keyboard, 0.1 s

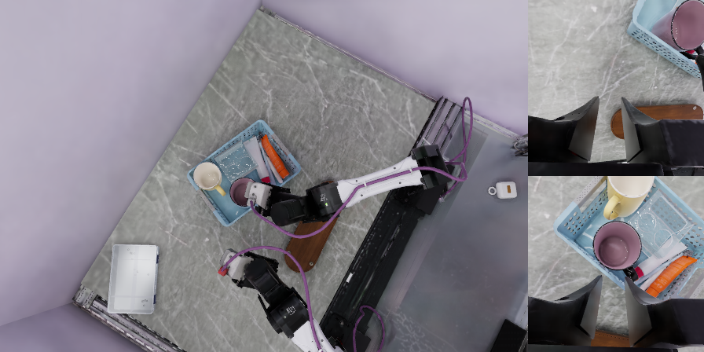R 4 1085 120, -74 63 25, 23 -12 97, 32. L -16 1072 -59, -47 79 40, 43 -19 88, 33. Camera 1233, 1 99 17, 100 -1 0

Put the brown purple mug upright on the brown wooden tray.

R> a10 s3 e2 j2 L> a5 r3 w1 e3 j2 x1
